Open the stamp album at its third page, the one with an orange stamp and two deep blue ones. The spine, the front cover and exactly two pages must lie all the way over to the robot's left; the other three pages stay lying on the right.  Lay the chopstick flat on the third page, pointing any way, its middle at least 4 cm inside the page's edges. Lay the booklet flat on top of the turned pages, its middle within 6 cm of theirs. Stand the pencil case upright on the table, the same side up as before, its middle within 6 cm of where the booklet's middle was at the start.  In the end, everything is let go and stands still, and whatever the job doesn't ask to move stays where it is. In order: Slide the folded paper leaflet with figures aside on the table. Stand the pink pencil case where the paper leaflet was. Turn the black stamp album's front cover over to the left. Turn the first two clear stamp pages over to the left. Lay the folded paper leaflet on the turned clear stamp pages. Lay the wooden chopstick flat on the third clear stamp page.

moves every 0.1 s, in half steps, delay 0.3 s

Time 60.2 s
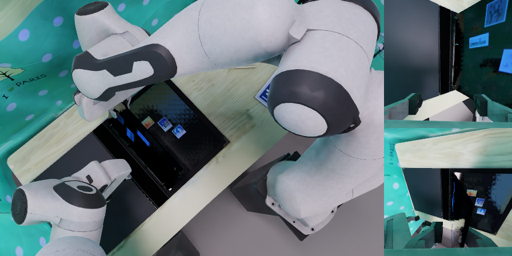C578 R453720308506586449570533564019e545611297 L453732260547587516565453559075e481598196

R487480485511502494500 L502442477
R497484489508502494500 L500454477
R504488496507502496500 L497466477499500504500
R510490498506500494500 L497472477
R511490500506500494500 L493476479
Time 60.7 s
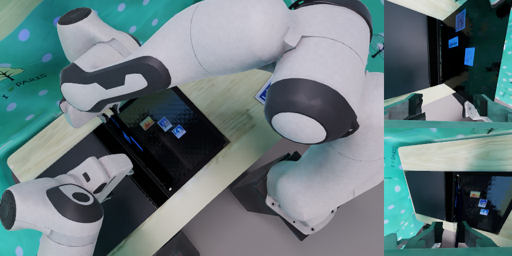C578 R448717305507588453570529565019e543611295 L457717262549585520564450558075e493599182

R511490500506500494500 L491478480496498504500
R510490498506500494500 L488482480496498504500
R511488497 L487484482496498504500
R510488496 L486486483497498506500
R508488494 L486486483497498506500
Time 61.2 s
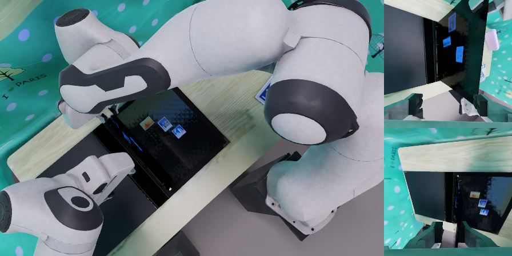C578 R447717304507589455571527565019e543611295 L459709262550584521564448557075e498601175

R508490494 L484488485496500504500e527506498
R507492496 L484492485496500504500e523504502
R507496498 L481498485494498506500
R506500500 L481502485496498504500
R506504500 L481504485496498504500
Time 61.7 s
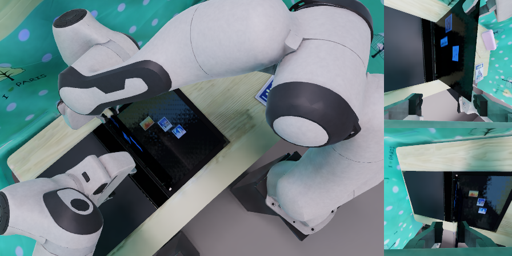C578 R448716304509589456571525565019e543610294 L460706262550584521564448557075e501602172

R503506500 L481504485
R503506500 L481504485497498506500
R501504501 L483504486
L488504489
L494502494
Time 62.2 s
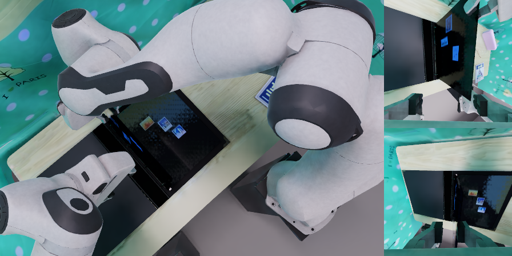C578 R448715304509589456571525566019e543610293 L460705261550584520564449557075e502602173

hold
hold
hold
hold
hold
